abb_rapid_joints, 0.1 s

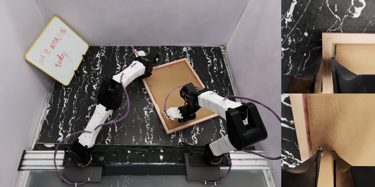R joints 22 85 44 -48 -21 -90, 205 -200 29, -11 33 -94, 93 38 3, 19. L joints -36 149 133 -51 -29 -50, 496 23 27, 56 20 -80, 36 -93 2, 15. Camera -189 33 957, 51 0 -86, 0 -100 0
T_ROB_R: MoveAbsJ [21.6,84.6,43.5,-48.2,-20.7,-90.3], vmax, fine, tool0;
T_ROB_R: g_MoveTo 19.5;
T_ROB_L: MoveAbsJ [-35.5,149.1,133.2,-51.1,-29.2,-49.9], vmax, fine, tool0;
T_ROB_L: g_MoveTo 14.9;

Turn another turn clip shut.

T_ROB_R: MoveAbsJ [21.5,85.2,42.2,-48.4,-20.8,-91.0], vmax, fine, tool0;
T_ROB_R: g_MoveTo 1.5;
T_ROB_L: g_MoveTo 0.0;
